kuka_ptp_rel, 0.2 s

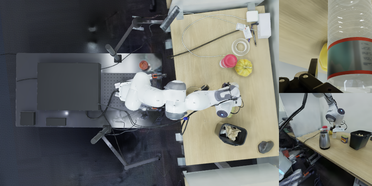R joints -20 29 19 -113 67 151 -114, 690 39 117, 43 52 -73, -77 64 0, 88. Camera 54 -12 1997, -2 0 -100, 100 1 -2

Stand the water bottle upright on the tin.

PTP_REL {A1 0.09, A2 0.06, A3 -0.02, A4 0.10, A5 -0.04, A6 0.02, A7 0.09}
GRIP(47.5)
